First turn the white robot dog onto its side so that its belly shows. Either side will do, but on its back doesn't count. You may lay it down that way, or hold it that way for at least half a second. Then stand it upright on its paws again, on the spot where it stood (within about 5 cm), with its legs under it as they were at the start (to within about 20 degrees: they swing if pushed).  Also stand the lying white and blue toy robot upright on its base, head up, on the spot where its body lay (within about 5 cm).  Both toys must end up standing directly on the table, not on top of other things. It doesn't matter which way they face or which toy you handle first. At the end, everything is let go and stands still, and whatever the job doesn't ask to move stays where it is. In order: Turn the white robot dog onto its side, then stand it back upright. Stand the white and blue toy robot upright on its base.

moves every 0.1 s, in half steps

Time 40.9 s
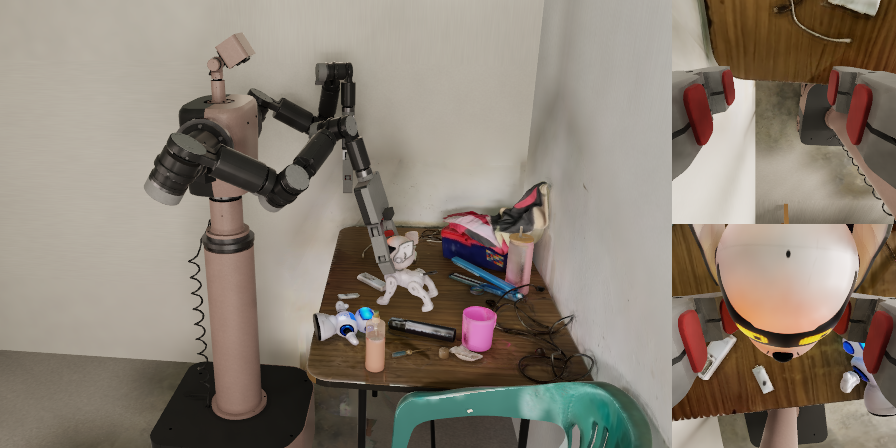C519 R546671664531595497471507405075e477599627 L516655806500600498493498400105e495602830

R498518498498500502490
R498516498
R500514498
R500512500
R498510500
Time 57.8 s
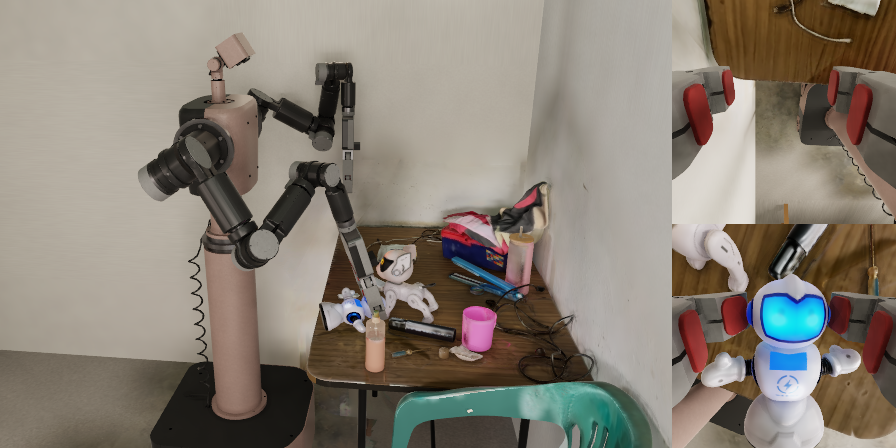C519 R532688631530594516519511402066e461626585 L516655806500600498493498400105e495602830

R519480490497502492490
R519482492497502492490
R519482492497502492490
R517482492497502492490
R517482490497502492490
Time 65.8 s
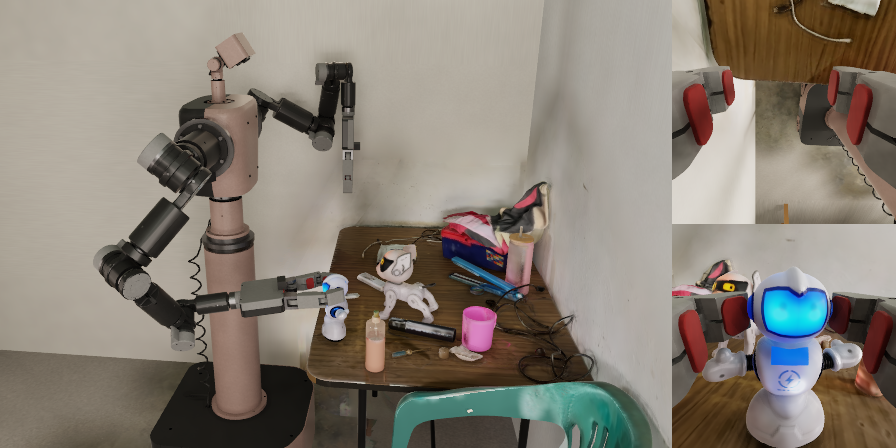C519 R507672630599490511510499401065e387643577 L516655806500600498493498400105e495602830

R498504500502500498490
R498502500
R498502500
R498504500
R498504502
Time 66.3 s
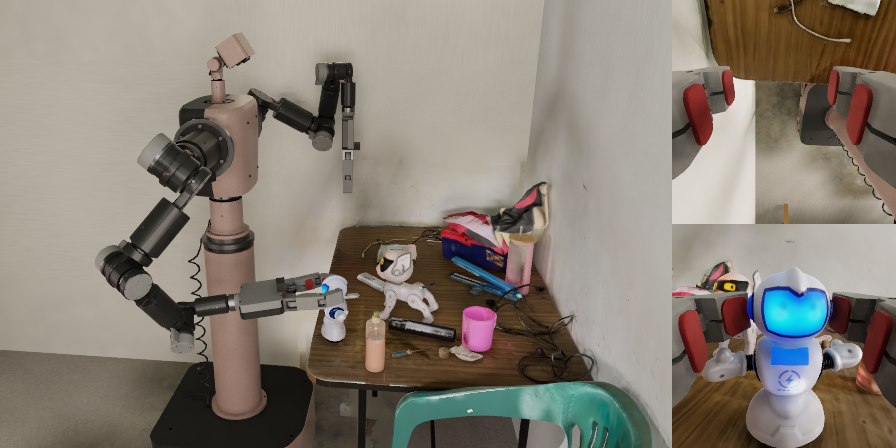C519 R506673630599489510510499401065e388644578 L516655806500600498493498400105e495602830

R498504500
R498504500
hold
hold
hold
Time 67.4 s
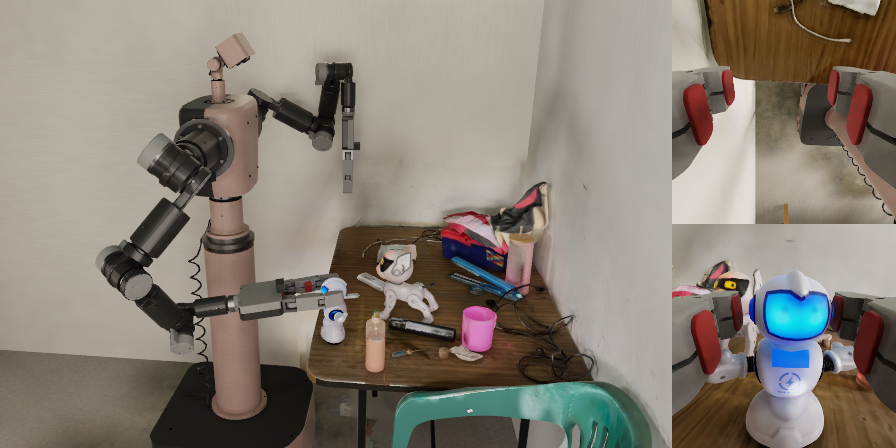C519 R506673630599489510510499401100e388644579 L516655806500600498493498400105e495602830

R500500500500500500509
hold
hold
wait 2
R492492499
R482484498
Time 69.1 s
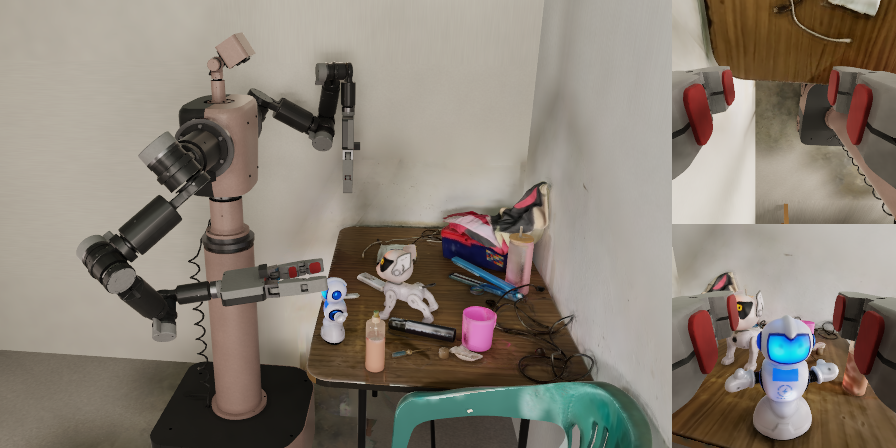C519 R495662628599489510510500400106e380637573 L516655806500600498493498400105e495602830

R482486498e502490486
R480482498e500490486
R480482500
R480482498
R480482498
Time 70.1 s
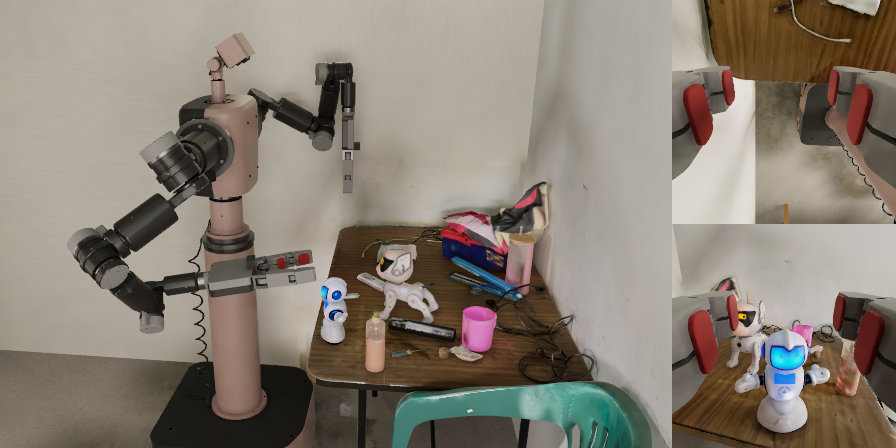C519 R488655627599489510510500401106e378633569 L516655806500600498493498400105e495602830

hold
hold
hold
hold
hold
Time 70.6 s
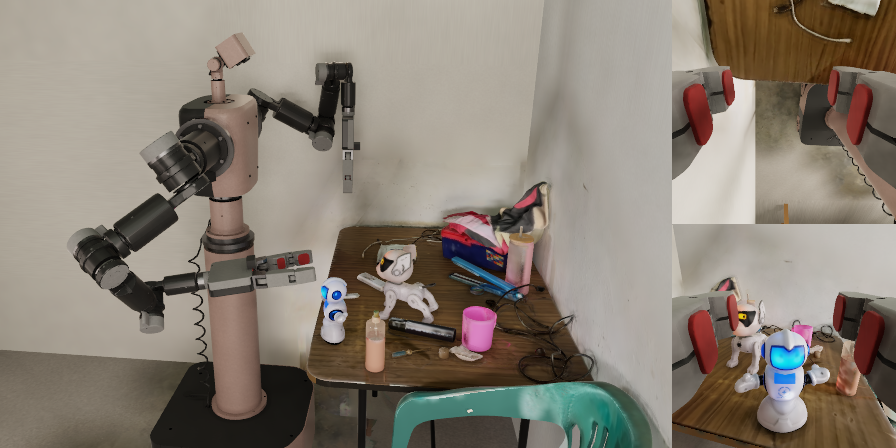C519 R488655627599489510510500401106e378633569 L516655806500600498493498400105e495602830

hold
hold
hold
hold
hold
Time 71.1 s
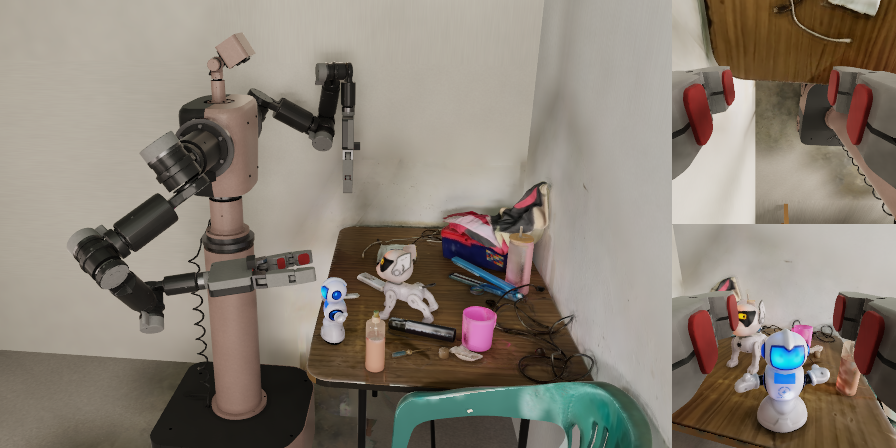C519 R488655627599489510510500401106e378633569 L516655806500600498493498400105e495602830

done
